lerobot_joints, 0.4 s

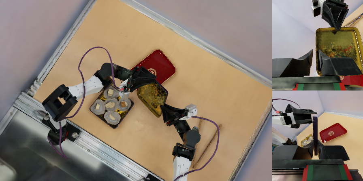R joints 13 81 40 37 -47 25, 342 -90 235, 50 87 -4, 76 -45 -47, 15. L joints -19 106 59 63 63 39, 409 18 267, 13 -98 13, -59 -18 -79, 25. Camera 183 -42 1485, 12 8 -99, 52 -85 0
{"right_j1.pos": 12.5, "right_j2.pos": 81.4, "right_j3.pos": 40.5, "right_j4.pos": 37.4, "right_j5.pos": -47.5, "right_j6.pos": 25.1, "right_grip.pos": 19, "left_j1.pos": -19.0, "left_j2.pos": 106.3, "left_j3.pos": 59.4, "left_j4.pos": 63.0, "left_j5.pos": 62.8, "left_j6.pos": 38.9, "left_grip.pos": 30}

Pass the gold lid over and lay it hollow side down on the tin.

{"right_j1.pos": 12.4, "right_j2.pos": 81.2, "right_j3.pos": 40.5, "right_j4.pos": 37.5, "right_j5.pos": -47.7, "right_j6.pos": 25.1, "right_grip.pos": 0, "left_j1.pos": -14.6, "left_j2.pos": 97.2, "left_j3.pos": 55.6, "left_j4.pos": 58.9, "left_j5.pos": 66.6, "left_j6.pos": 36.4, "left_grip.pos": 31}
